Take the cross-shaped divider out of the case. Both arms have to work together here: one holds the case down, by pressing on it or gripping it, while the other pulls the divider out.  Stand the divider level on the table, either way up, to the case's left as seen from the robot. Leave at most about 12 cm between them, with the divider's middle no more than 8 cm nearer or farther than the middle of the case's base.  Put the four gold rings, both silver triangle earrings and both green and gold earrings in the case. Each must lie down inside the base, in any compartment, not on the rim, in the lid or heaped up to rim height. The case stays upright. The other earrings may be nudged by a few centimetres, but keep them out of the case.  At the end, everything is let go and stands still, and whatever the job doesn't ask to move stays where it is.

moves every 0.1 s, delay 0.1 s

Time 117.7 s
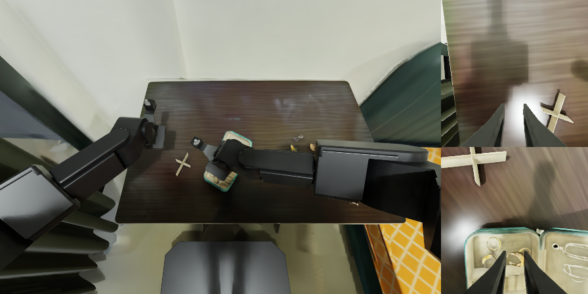C560 R501649321481594529551484584020e581576291 L452639338503593537600500492021e404578262

R499507502
R500507503
R500508503
R501505501
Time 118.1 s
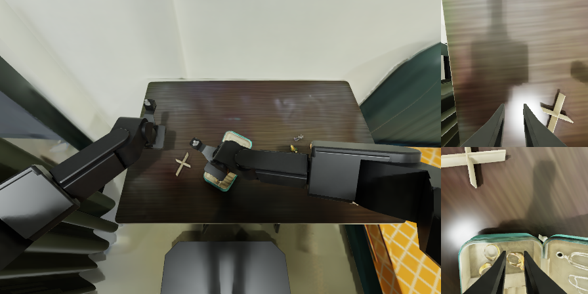C560 R500652322482594530551483584020e579577291 L452639338503593537600500492021e404578262

R500505501
R499505502
R500505501
R500503500
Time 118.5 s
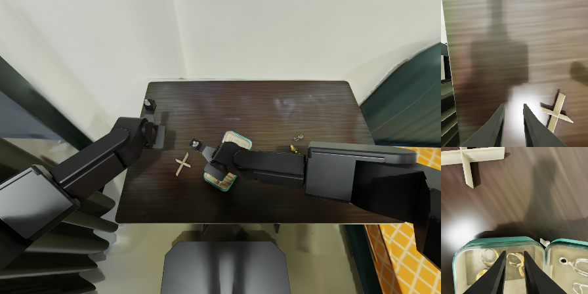C560 R500654322482594530551483584020e578578291 L452639338503593537600500492021e404578262

R501502500500500500514
R500501500500500501508
hold
hold
